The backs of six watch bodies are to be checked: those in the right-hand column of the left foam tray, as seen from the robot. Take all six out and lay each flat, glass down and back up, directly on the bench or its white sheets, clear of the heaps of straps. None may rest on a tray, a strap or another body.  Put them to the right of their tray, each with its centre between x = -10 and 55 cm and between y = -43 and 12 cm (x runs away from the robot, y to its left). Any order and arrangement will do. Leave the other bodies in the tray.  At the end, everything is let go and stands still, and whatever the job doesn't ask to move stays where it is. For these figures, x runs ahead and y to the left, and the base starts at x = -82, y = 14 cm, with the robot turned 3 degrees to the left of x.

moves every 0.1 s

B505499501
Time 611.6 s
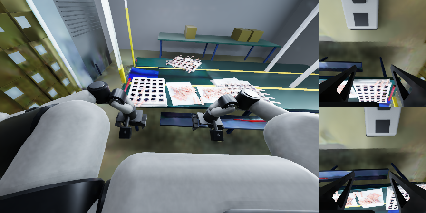C546 R560613321495600498400495504089e620557260 L473611322502600499400502501089e410551265

R499499501 B510498500
R499499501 B514498500
B518497500
B519497500
B519496500
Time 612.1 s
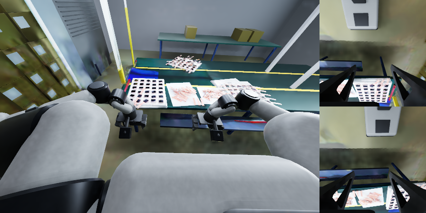C546 R557617324495600498400495505089e616560262 L469615325502600499400502502089e406554268

B519496500
B519496500
B519496500
B519496500
B519496500
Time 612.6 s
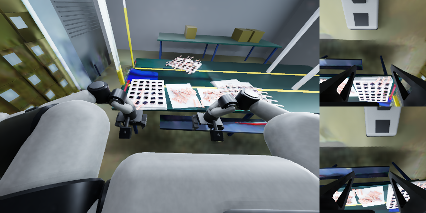C546 R556620317495600498400495504089e615563256 L468618318502600499400502501089e405557261

B519496500
B519496500
B519496500
B519496500
B519496500
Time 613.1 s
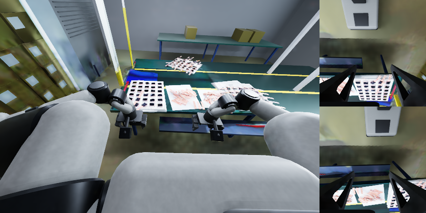C546 R559616319495600498400495503089e619559258 L472614319502600499400502500089e409554261

B519496500
B519496500
B519496500
B519496500
B519496500
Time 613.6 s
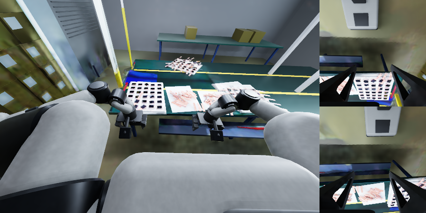C545 R557612323495600498400495504089e616555261 L469610323502600499400502501089e406550266

B519496500
B519496500
B519496500
B519496500
B519496500
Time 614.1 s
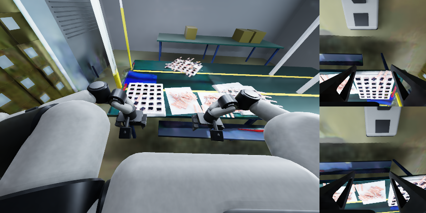C545 R557614321495600498400495503089e618557261 L470612321502600499400502500089e408552263

B519496500
B519496500
B519496500
B519496500
B519496500
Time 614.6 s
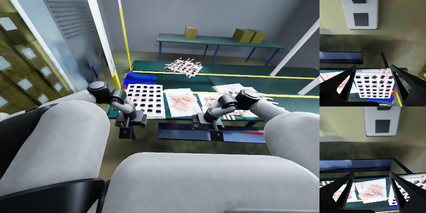C545 R560614321495600498400495503089e621557261 L473611321502600499400502500089e410551263

B519496500
B519496500
B519496500
B519496500
B519496500
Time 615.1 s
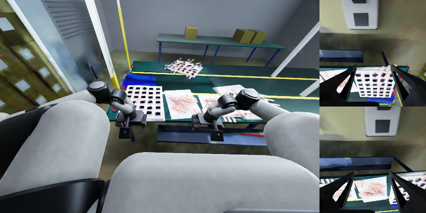C545 R561616322495600498400495504089e621559261 L474614322502600499400502501089e411554265

B519496500
B519496500
B519496500
B519496500
B519496500
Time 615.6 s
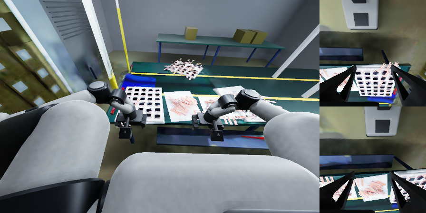C545 R558614321495600498400495503089e618557261 L471612320502600499400502500089e408551263

B520496500
B520496500
B520496500
B519496500
B519496500
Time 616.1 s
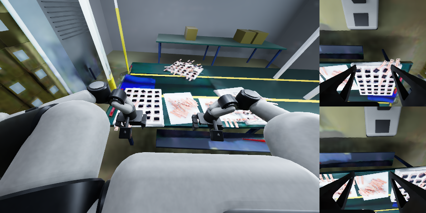C545 R559616324495600498400495502089e619559263 L471613323502600499400502499089e409553265

B519496500
B519496500
B519496500
B519496500
B519496500
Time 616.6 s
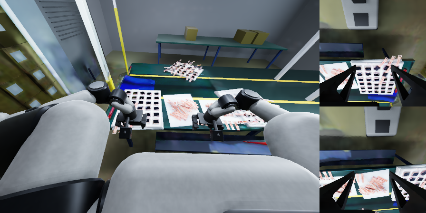C545 R560613320495600498400495504089e619556259 L472611320502600499400502501089e409551263

B519496500
B519496500
B519496500
B519496500
B519496500
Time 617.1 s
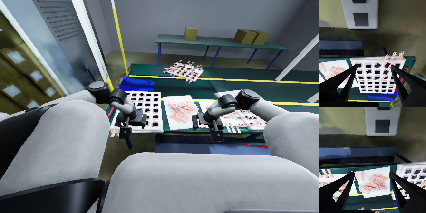C546 R560616321495600498400495503089e620559260 L473614321502600499400502500089e410554263

B519496500
B519496500
B519496500
B519496500
B519496500
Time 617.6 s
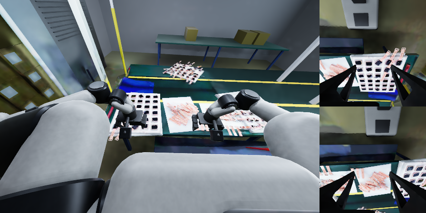C545 R561616321495600498400495503089e621559260 L473613321502600499400502500089e411553263

B519496500
B519496500
B519496500
B519496500
B519496500
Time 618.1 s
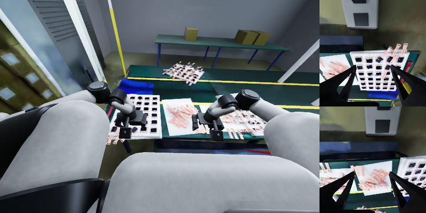C545 R557614321495600498400495504089e617557260 L470612322502600499400502501089e407551264

B519496500
B519496500
B519496500
B519496500
B519496500
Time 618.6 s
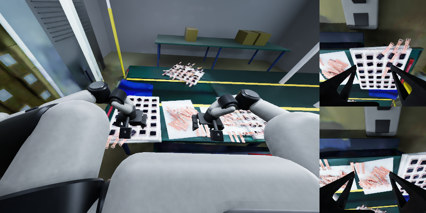C545 R559613323495600498400495503089e619556263 L471611323502600499400502500089e409551265

B519496500
B519496500
B519496500
B519496500
B519496500
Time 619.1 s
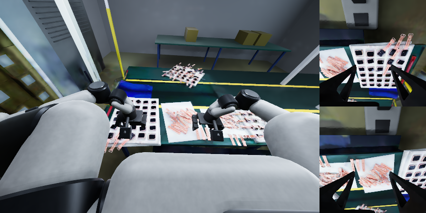C545 R561612325495600498400495503089e622555265 L474610325502600499400502500089e412550267

B519496500
B519496500
B519496500
B519496500
B519496500
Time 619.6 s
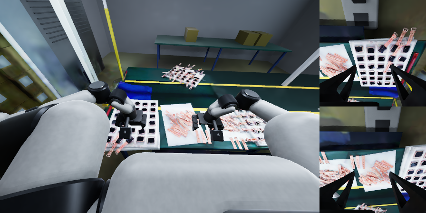C544 R556612321495600498400495504089e616556260 L469610322502600499400502501089e406550264

B519496500
B519496500
B519496500
B519496500
B519496500
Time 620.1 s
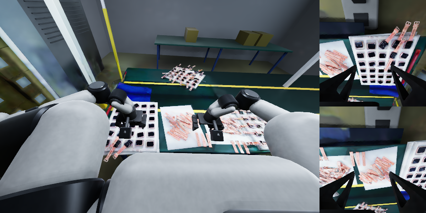C545 R560615325495600498400495502089e621558265 L473613323502600499400502499089e411553265

B519496500
B519496500
B519496500
B519496500
B519496500
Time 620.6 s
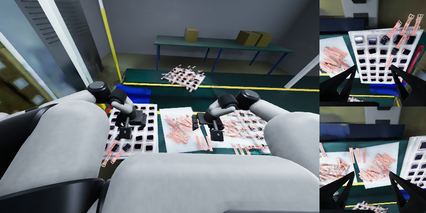C545 R559614322495600498400495503089e619557261 L471612322502600499400502500089e409552264

B519496500
B519496500
B519496500
B519496500
B519496500
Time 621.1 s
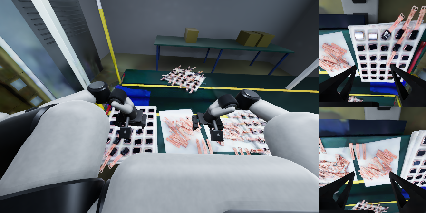C545 R560615323495600498400495502089e621558263 L473613322502600499400502499089e411553264

B519496500
B519496500
B519496500
B519496500
B519496500
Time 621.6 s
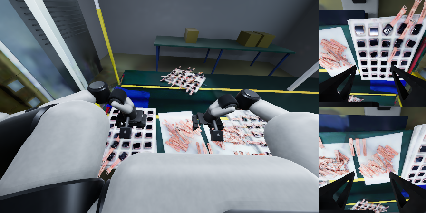C546 R558619320495600498400495504089e618562259 L471617320502600499400502501089e408556263

B520496500
B520496500
B520496500
B519496500
B519496500
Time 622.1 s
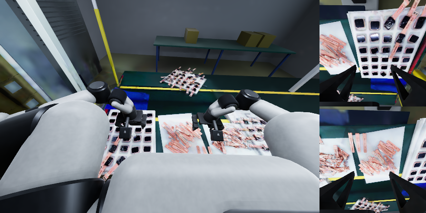C545 R557615317495600498400495504089e616558256 L469613318502600499400502501089e406552261

B514497500
B509497500
B505498500
hold
hold
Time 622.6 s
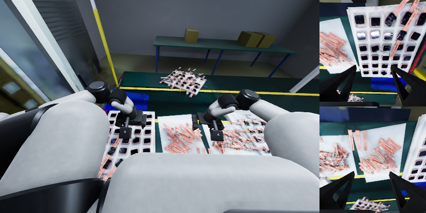C545 R559616321495600498400495503089e619559260 L471614321502600499400502500089e409554263

hold
hold
L501500504500496500460
L502500508500491500460
L504500512500485500475e501493504
L504501514500482501500e501490506
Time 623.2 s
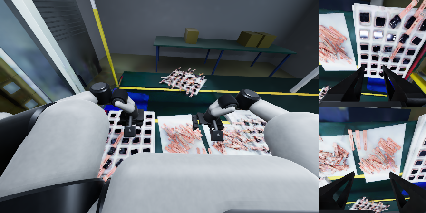C545 R559616321495600498400495503089e619559260 L473615322503600498401502489046e409554264

L501497513501488501500
L499497515502489501500
L502500515501486500500
L504501514500486500500e503494507
L503502513500488500500e503491509
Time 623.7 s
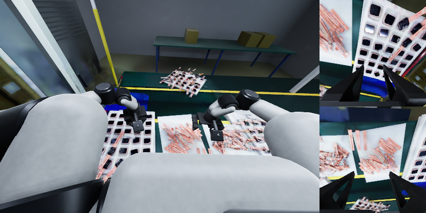C545 R559616321495600498400495503089e619559260 L475616327502600497406501466049e410553266

L502498519502488501500
L502498523503487501500
L503501512501491500500e504495508
L503502510500492500500e504490509
L501499517501490501500
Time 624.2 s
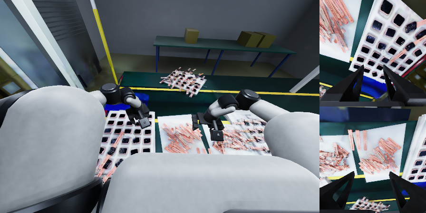C545 R559616321495600498400495503089e619559260 L477617333502600498414501449049e412552270

L500498523502487501500
L504501514501490500500
L503503513501491500500e506495510
L503504514500490501500e507493512
L503500520501489501500
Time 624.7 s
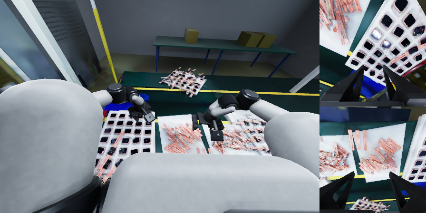C545 R559616321495600498400495503089e619559260 L478620339502600498425500434049e415553274

L504497521502490500500
L504503515501490500500
L503505514501489501500e508499511
L504505514500489501500e509497513
L504502517501490500500
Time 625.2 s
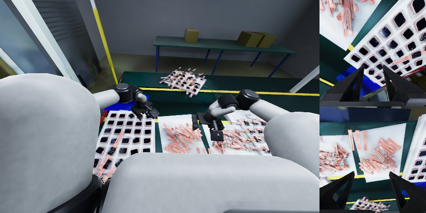C545 R559616321495600498400495503089e619559260 L480622344501600498436499423049e418554279

L505500520502490499500
L505503516501490500500
L504505515500489500500e510499513
L504505514500490500500e510496513
L504503516501490500500
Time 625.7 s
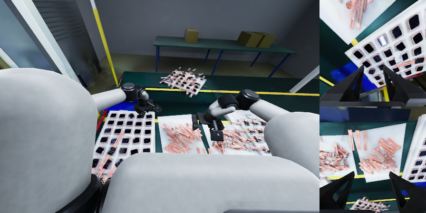C545 R559616321495600498400495503089e619559260 L482625352501600499452499412049e423556284

L506503517501489500500
L506505515501489500500
L505505514501490500500e511499511
L505506512500490500500e512498512
L504505514501489500500
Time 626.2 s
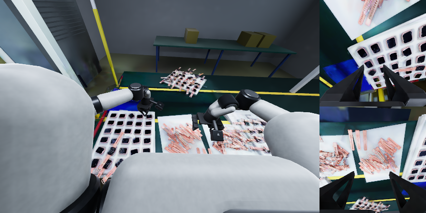C545 R559616321495600498400495503089e619559260 L483628358500600499467499406049e428558289

L506505515501488500500
L505505512501491500500
L504506511500490500500
L503507512500488500500e514501510
L504509513500486500500e516501511
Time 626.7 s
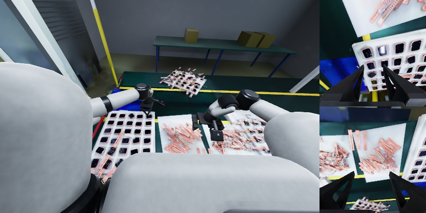C545 R559616321495600498400495503089e619559260 L485632364500600499488499401049e435561293

L504504509501492500500
L506504508501491499500
L503507509501487500500
L503509509501487500500
L504510506500490500500
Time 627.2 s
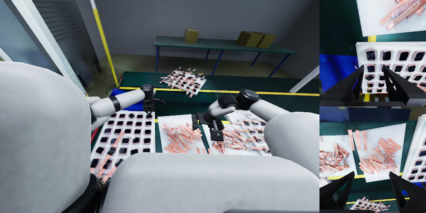C545 R559616321495600498400495503089e619559260 L487636367500600499506499400049e441563296

L502511505500491500500
L501510504500493500500
L501509502501496500500
L500508501
L499508501e503500501
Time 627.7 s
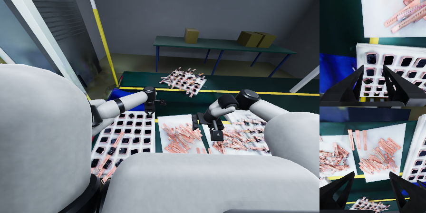C545 R559616321495600498400495503089e619559260 L487640368500600500513500401049e444566297

L499507501e503499502
L500505501
L502503502
L501505502
L500505502
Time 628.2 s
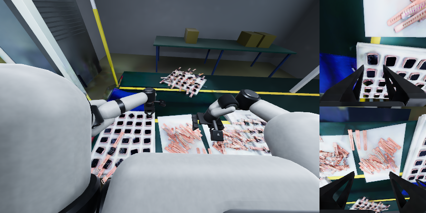C545 R559616321495600498400495503089e619559260 L486642369499600500515500401049e445567297

L501506500
L501506500
L501506500
L501506501
L501506501
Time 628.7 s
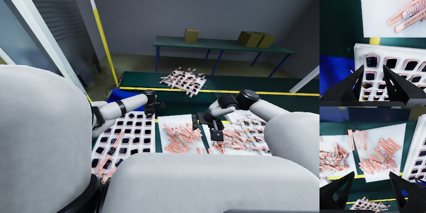C545 R559616321495600498400495503089e619559260 L487645368500600500515500401049e446568297

L501504501
L501504501
L500505502
L500505502
L500503501
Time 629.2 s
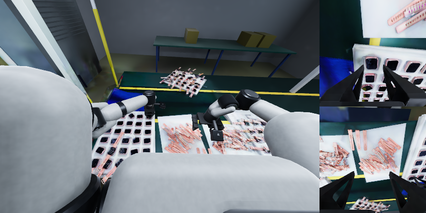C545 R559616321495600498400495503089e619559260 L487647368500600499515499401049e446569297

hold
L501500502
L501500502
L501500502
hold
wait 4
